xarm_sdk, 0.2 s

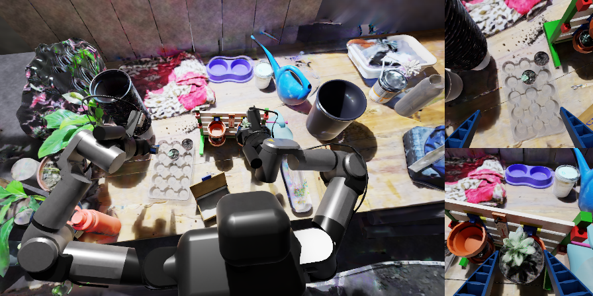R 468 -96 269, 76 10 -65, 13 -99 0, 55. L 416 289 313, 47 -16 -87, -32 -95 0, 92. Camera 19 30 1137, 39 -2 -92, -9 -100 -2
right.set_servo_cartesian([467.9, -96.1, 269.5, -179.7, -49.8, 7.4])
right.set_gripper_position(466)
left.set_servo_cartesian([415.6, 289.0, 312.6, -179.8, -30.0, -18.6])
left.set_gripper_position(773)

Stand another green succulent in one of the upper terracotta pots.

right.set_servo_cartesian([483.3, -98.7, 261.5, -179.6, -49.8, 7.5])
right.set_gripper_position(120)
left.set_gripper_position(774)
